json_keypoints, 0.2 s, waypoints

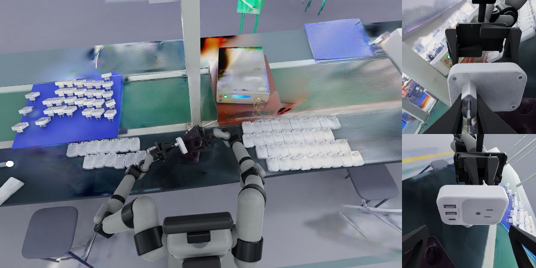R 494 21 189, -20 95 -24, 66 31 68, 89. L 485 95 197, 43 -90 1, -66 -32 -68, 14. Camera -138 -11 1255, 54 -2 -84, -7 -100 -2
{"right": {"points": [517.2, -92.7, 218.1, 457.7, 4.2, 151.4, 529.7, 38.3, 226.1]}, "left": {"points": [432.9, 203.2, 196.3, 473.5, 89.4, 186.0, 495.7, 100.3, 208.9]}}

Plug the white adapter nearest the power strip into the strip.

{"right": {"points": [517.3, -89.8, 220.6, 457.9, 7.3, 154.0, 529.9, 41.2, 228.7]}, "left": {"points": [434.5, 198.8, 196.3, 479.1, 87.1, 190.1, 492.3, 93.4, 203.7]}}
